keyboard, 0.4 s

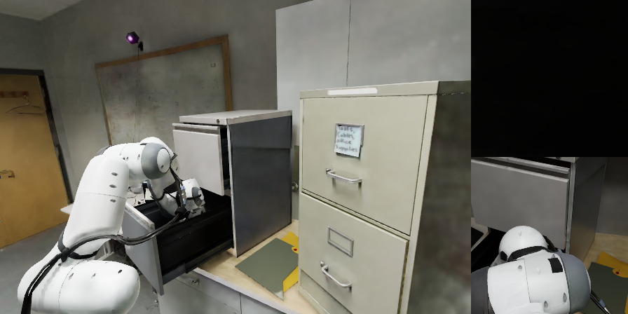R -150 687 1005, 28 93 -23, 74 -6 67, 83. Camera 760, -1 24 97, 100 5 0

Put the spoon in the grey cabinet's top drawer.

> r1 s1 x16
